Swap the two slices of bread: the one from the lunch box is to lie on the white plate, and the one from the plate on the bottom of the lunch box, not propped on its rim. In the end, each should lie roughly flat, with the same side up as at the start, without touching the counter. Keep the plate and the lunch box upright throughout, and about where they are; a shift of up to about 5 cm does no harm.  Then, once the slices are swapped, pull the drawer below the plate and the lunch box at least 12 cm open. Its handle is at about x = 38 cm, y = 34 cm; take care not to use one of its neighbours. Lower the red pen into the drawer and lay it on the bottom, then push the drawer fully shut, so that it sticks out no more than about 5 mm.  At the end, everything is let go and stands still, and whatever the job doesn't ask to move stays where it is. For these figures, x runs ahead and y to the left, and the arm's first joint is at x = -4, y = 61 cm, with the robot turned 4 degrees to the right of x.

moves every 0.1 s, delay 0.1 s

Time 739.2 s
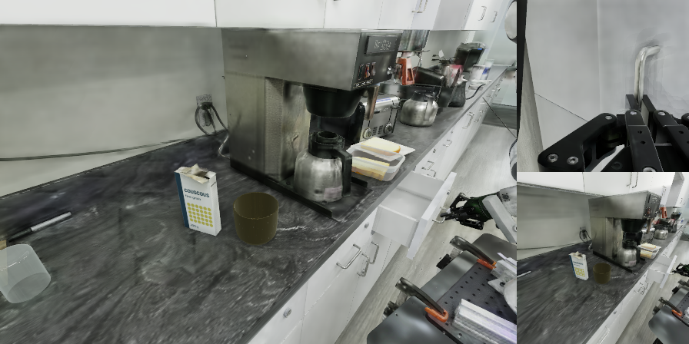C528 R663641422449570550452429551009e651485385

R512499488
R510499490
R508499492
R506499494
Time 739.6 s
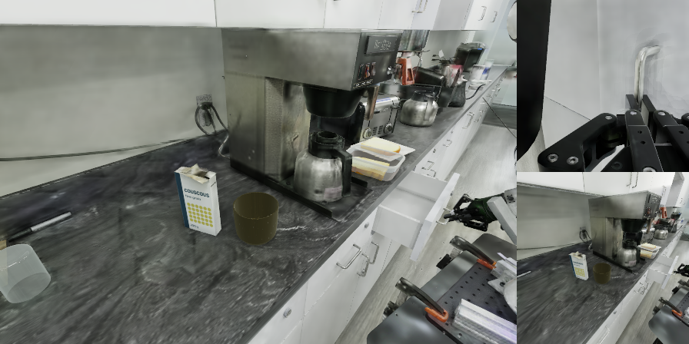C528 R664641420449570550452429551009e652485385

R506499495
R505499495
R504499496
R502499498
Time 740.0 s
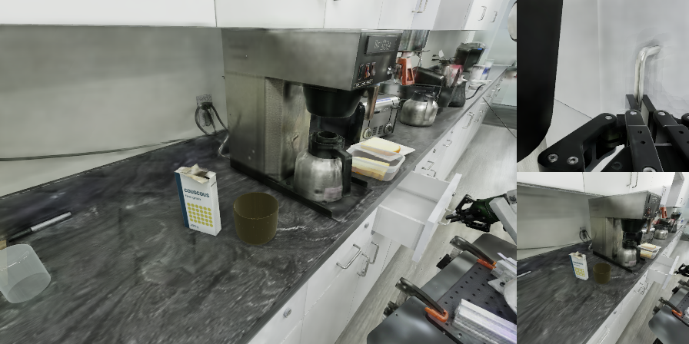C528 R666641419450571550452429551009e653485385

hold
R498499502
R498499502
R498499502
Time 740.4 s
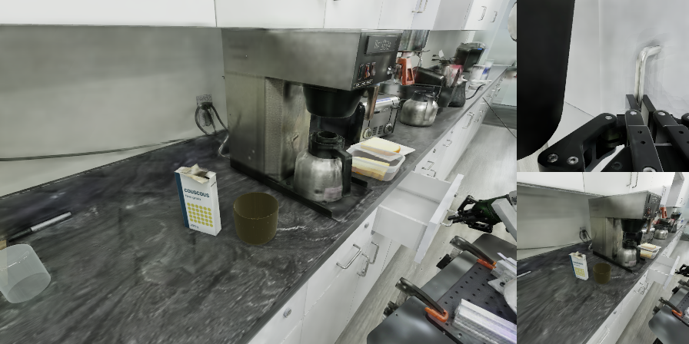C528 R666641418451571550451429551009e653484385

R498499502
R498499502
R498499502
R498499502
R498499502
R498499502500500500518
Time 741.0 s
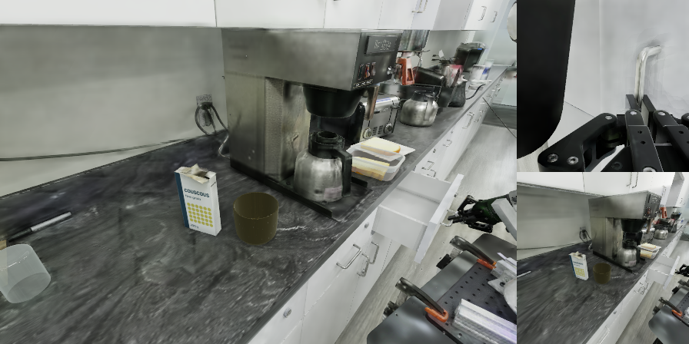C528 R666641418451571550450430551009e652484385

R498499502500500500518
R498499502500500500517
R499501501500500500509
R502503499
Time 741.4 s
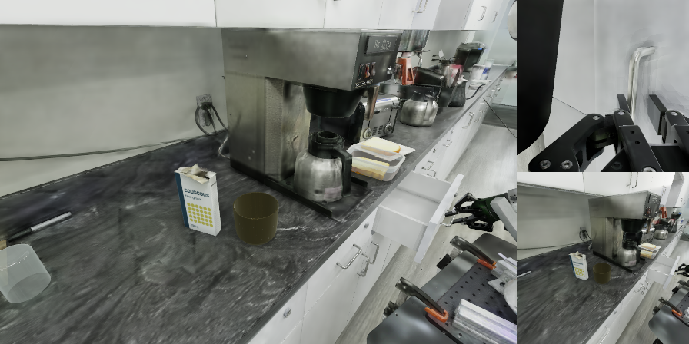C528 R665640419450571550450429550026e652484384

R502503499
R502503499
R502503499
R502503499
R502503499
R502503499
R508494493
R514485487
R516469485498500499500
R515454486497500498500
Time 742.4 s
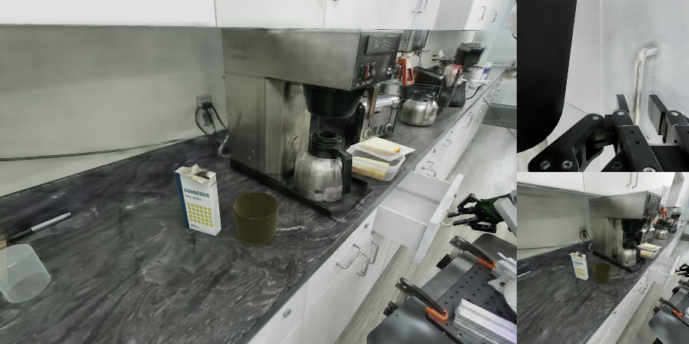C528 R668639416451572549449430551027e652482383

R508446494496500498500
R499442500495500498500
R492444503495500498500
R488447503494499497500
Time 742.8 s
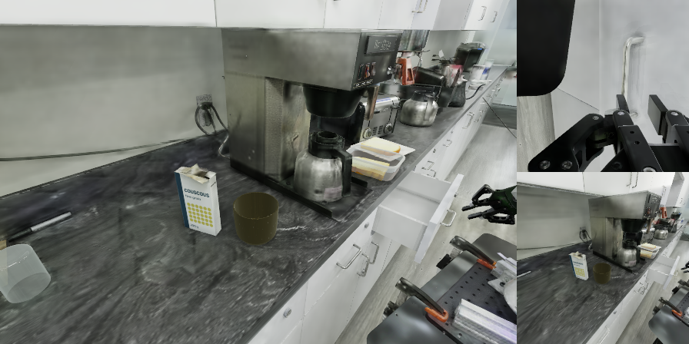C528 R673630413452575546447434553027e653474375

R487450503494499497500
R488451503494500498500
R489452503494500498500
R489452503494501498500
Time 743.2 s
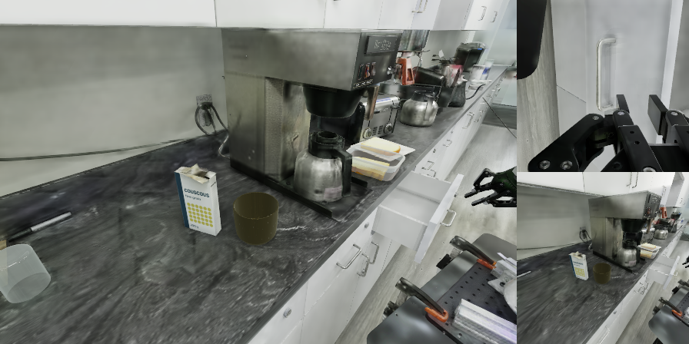C528 R671616415455580538442441556027e650462358

R486455505495501498500
R483458507496501499500
R481461508496501499500
R481464508495501499500
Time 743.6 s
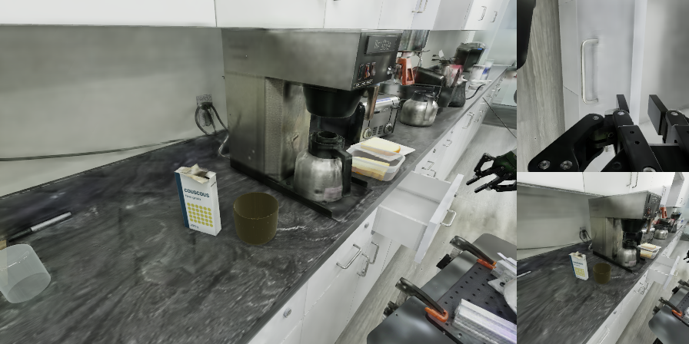C528 R670605416457584533440447559027e651456343

R472462516493501499500
R463459523491501498500
R457464528491502498500
R455470531492502499500
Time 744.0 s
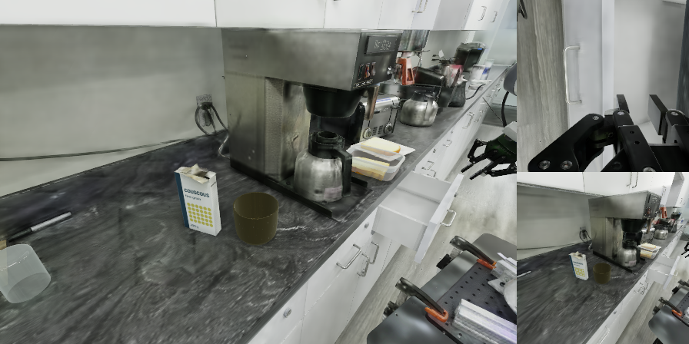C528 R663595421459587526438452563027e652454332

R457477532493502499500
R471487523494502499500
R472491523493502500500
R471492524492502500500
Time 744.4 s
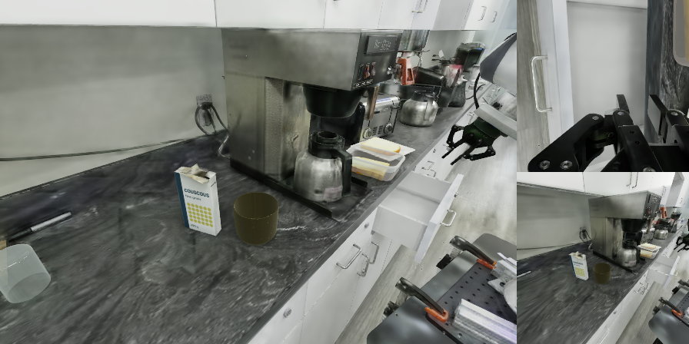C528 R652587429460589522438456566027e650454329

R466492528491501500500
R470495524492501500500
R468496526491501500500
R467496526490501500500
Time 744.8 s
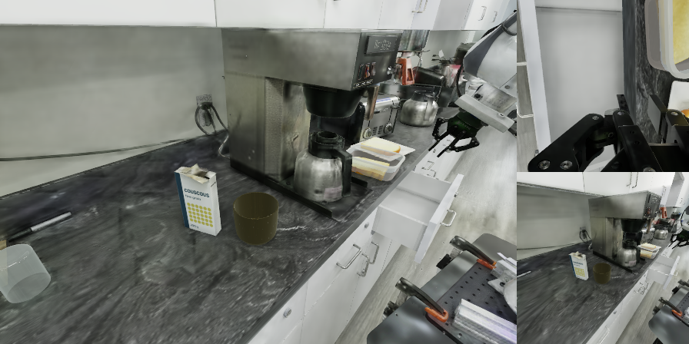C528 R644584435461590519439459568027e649454331

R463494529489501500500
R469496525491500499500
R468498526491500499500
R466499526490500499500
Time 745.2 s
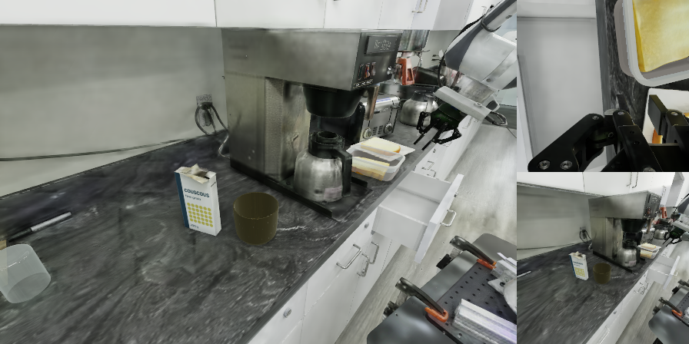C528 R634581443461591514439463571027e645454337

R462498529489501499500
R469500524491501499500
R468502525491501498500
R466504526490500497500
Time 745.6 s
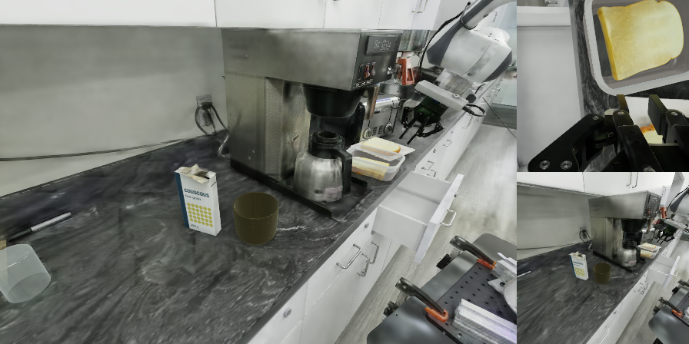C528 R625579450462592510440467573027e641456343

R461504529489500497500
R468504524491500497500
R467507525491500496500
R466510525491500496500
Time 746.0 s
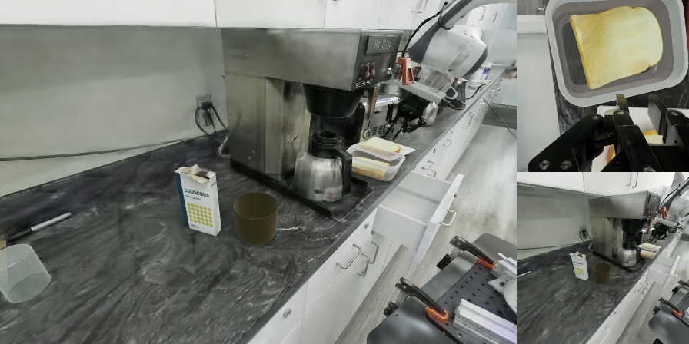C528 R616578457463593505439472574027e637458350

R461510528490501495500
R467509523491501496500
R466511525491500495500
R465512526491500495500
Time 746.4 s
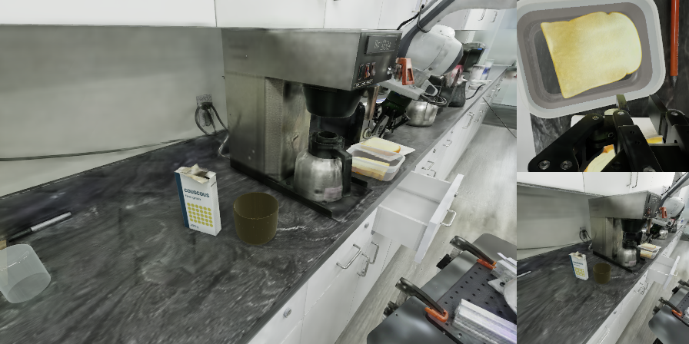C528 R607579464466594501439477576027e632462357

R463512527491500495500
R468512523492500495500
R470512521492500495500
R474512518492500495500
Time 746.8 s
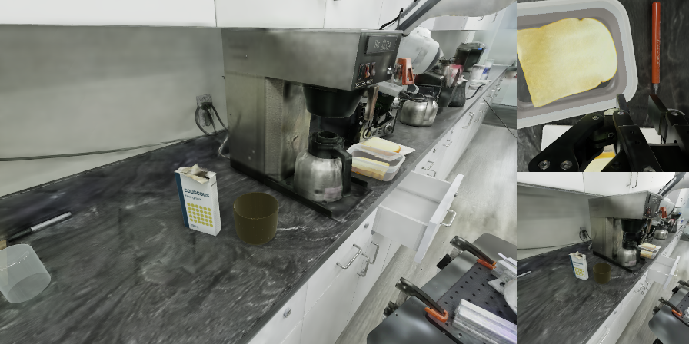C528 R598580471469595496438482577027e628467364

R476510516493500495500
R482509511494500496500
R484509509494500496500
R486509506494500497500
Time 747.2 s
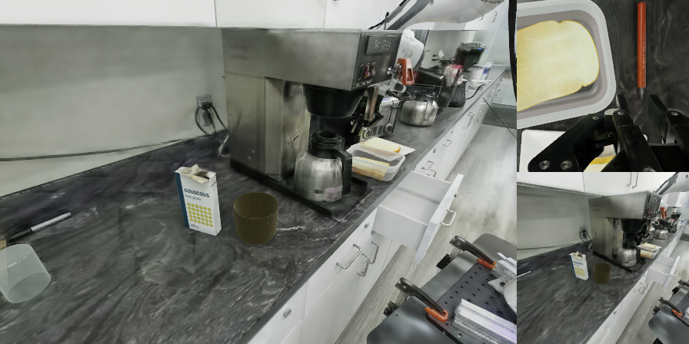C528 R593581475471595494438486577027e624471369

R486508505494501497500
R486508504495501497500
R486508504495500497500
R486508503495500497500
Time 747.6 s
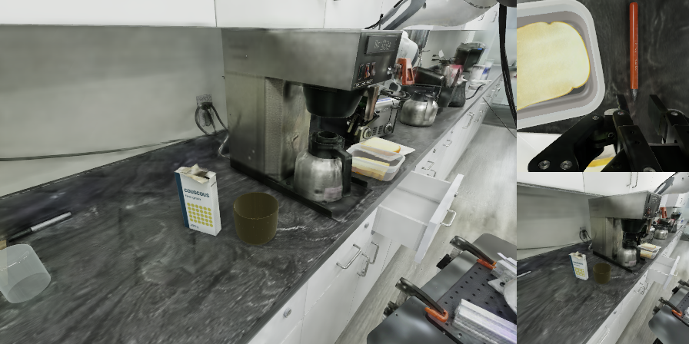C528 R590582478472596492438488577027e623473372

R487508503495500497500
R489508501495500497500
R491507499495500497500
R493507497495500497500
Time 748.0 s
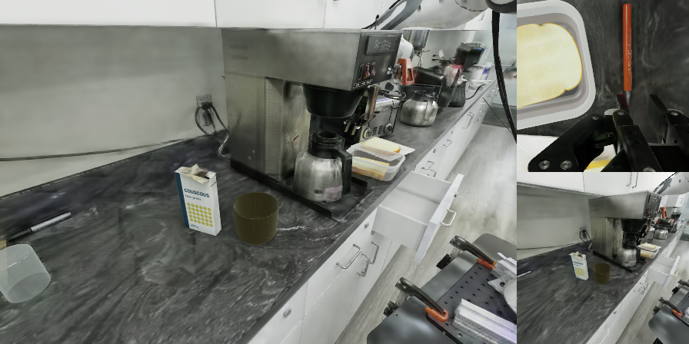C528 R588582479472596492438489577027e622475373

R494506497496500497500
R495506496496500497500
R495506495496500497500
R495506497497500498500
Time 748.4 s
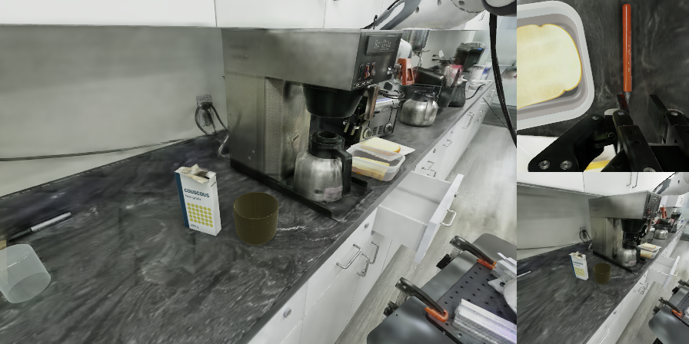C528 R587582479473596490438491578027e621476374

R497505499
R499503500
hold
R502499500
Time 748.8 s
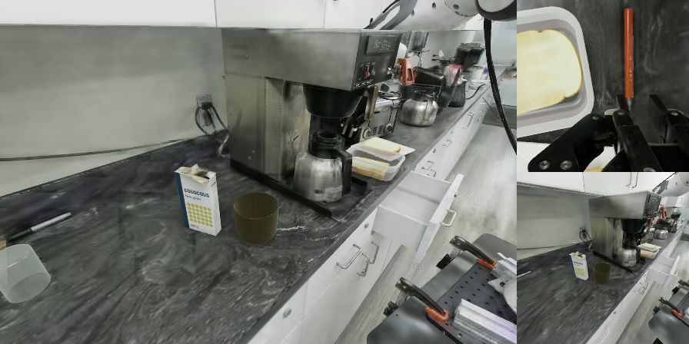C528 R586584479474596488437493578027e620477375

R502498500
R501498499
hold
R500499498
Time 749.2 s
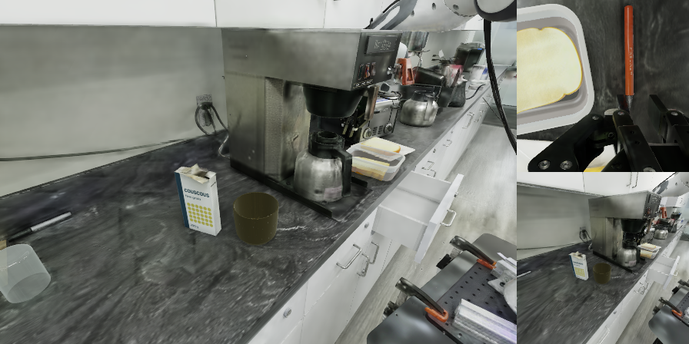C528 R586584479475596488438493578027e620478375

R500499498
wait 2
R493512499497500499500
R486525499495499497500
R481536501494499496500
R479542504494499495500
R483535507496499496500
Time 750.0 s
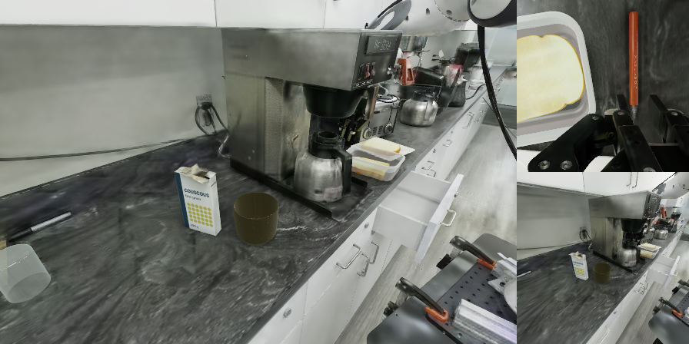C528 R584589477477596484437498577027e618480377

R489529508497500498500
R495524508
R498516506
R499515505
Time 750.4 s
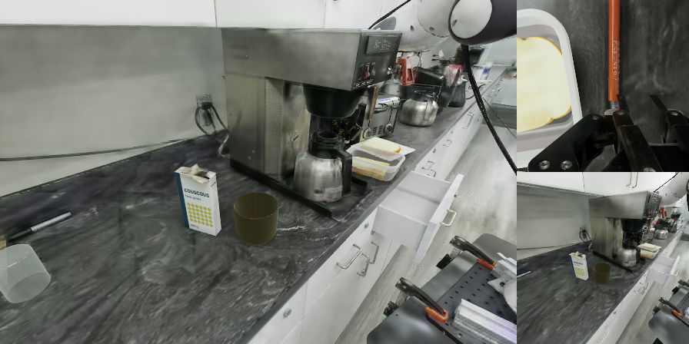C528 R581597477480596480436502577027e615486381

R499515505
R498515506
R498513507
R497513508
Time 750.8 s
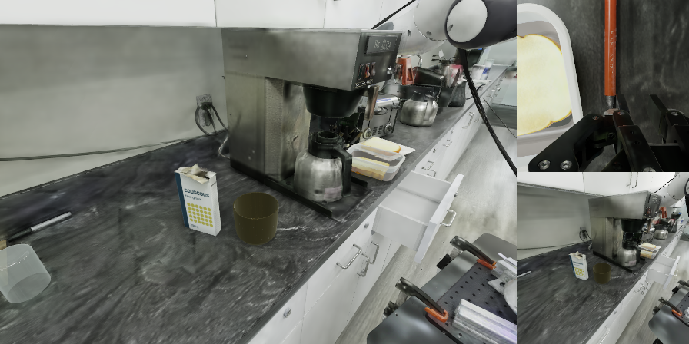C528 R581600477481596479436504577027e614488382

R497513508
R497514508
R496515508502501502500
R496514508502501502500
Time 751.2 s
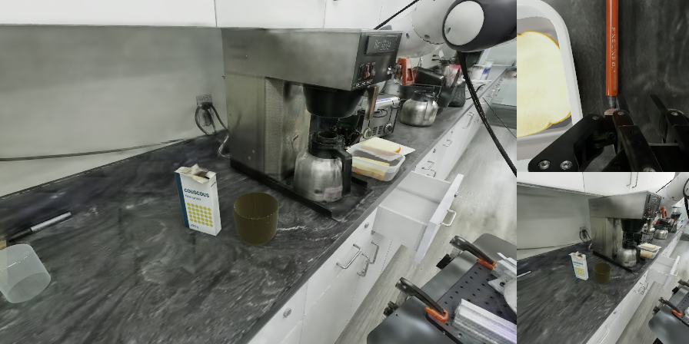C528 R582603476482596479436505577027e614489382

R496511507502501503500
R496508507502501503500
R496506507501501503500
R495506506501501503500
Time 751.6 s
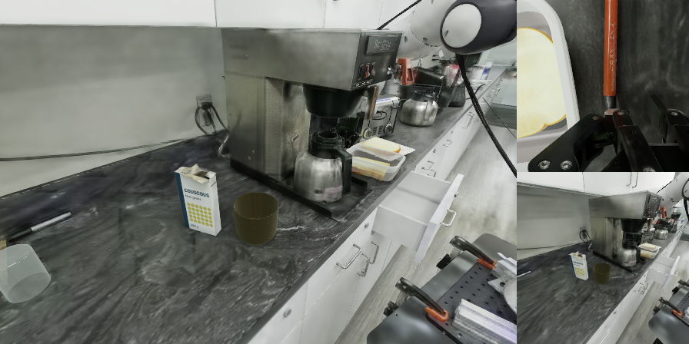C528 R582605477482596479436505577027e614490383

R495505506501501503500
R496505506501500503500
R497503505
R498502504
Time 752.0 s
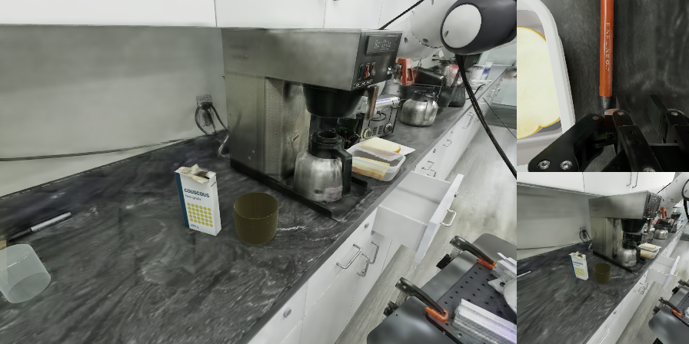C528 R581606478481596480437503577027e614490384

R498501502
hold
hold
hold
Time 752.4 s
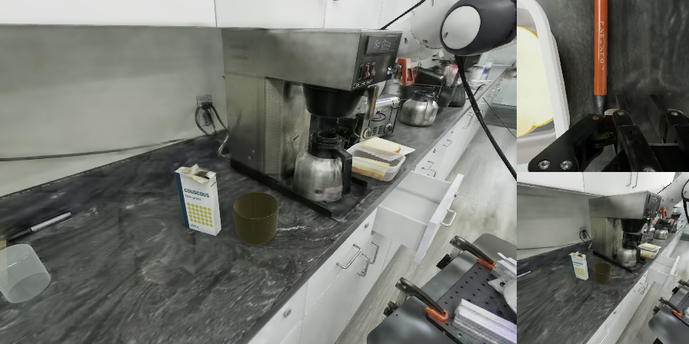C528 R581606479479596480437502578027e615491384

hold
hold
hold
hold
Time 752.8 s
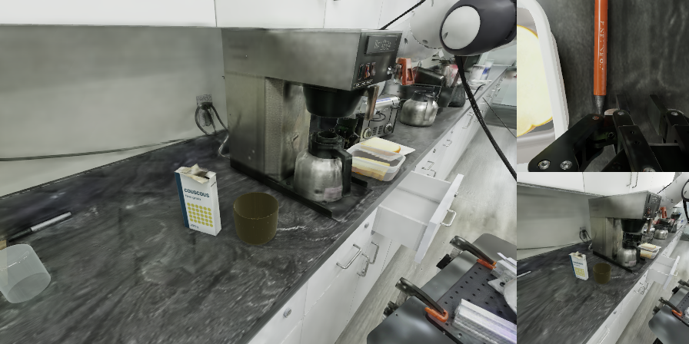C528 R580606479479596480436502577027e615491384

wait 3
R499497494497501499494
R497492489493502499494
R496489485491502499495
R495486484490503498500
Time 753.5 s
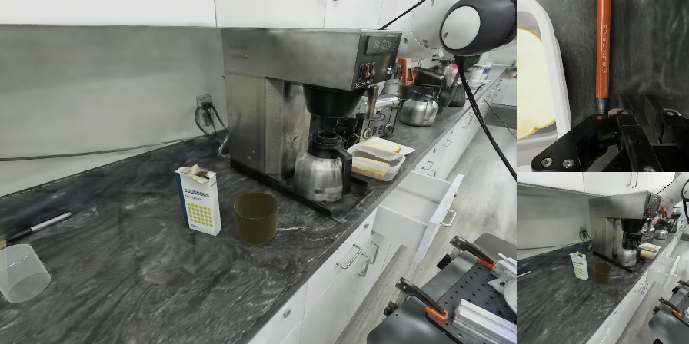C528 R580606477479595478436504577021e615491384

R498487486492503498500
R502489487495503498500
R505492487497503498500
R507493485498503498500
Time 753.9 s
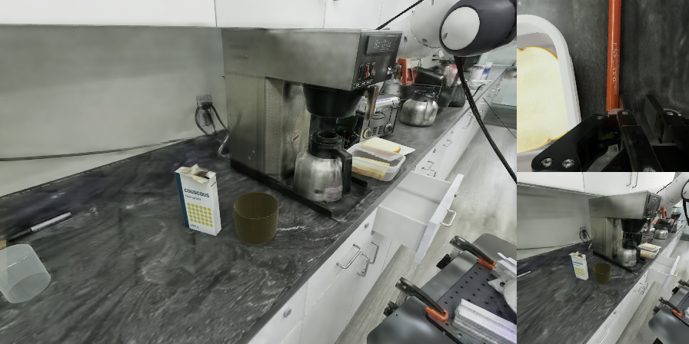C528 R579604474479594472436508576021e614491384

R509493482498503498500
R510491480498503498500
R509489483499503499500
R507491486500503499500
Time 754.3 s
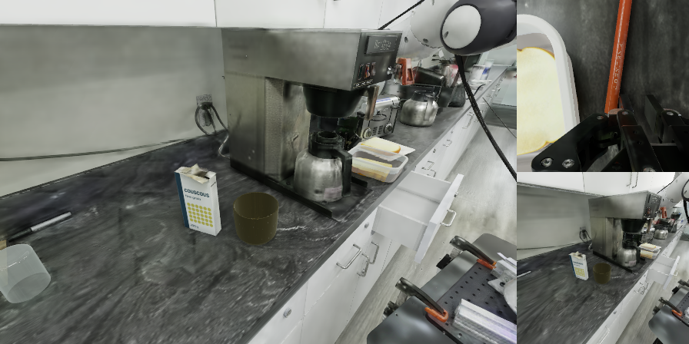C528 R580605471479593470436510576021e615490384

R505494489
R504498492
R502500493
R502501494
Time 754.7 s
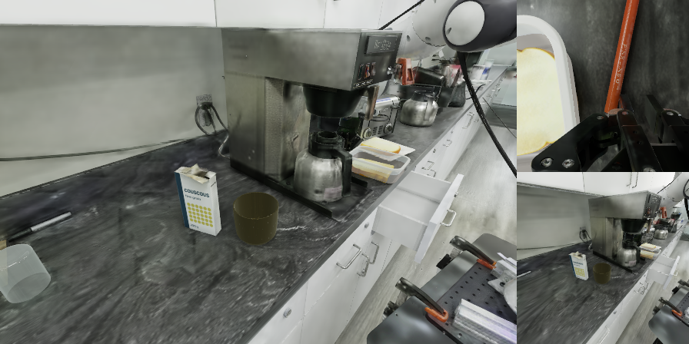C528 R581605470479593470437510577021e615489383

R502501494
R502501494
R502501494
R502501494
R502501494
R502501494
